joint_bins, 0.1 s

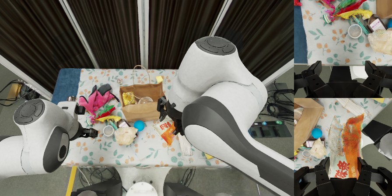R joints -102 49 131 -137 -20 97 47, 327 -104 361, -21 15 -97, -72 -69 5, 54. L joints 10 -43 -12 -168 -10 125 -41, 297 242 230, 1 0 -100, 4 -100 0, 85. Camera 189 -44 900, 40 4 -92, 5 -100 -2

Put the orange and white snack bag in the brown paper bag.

129 127 128 129 130 129 130 162 126 131 125 128 127 131 125 255
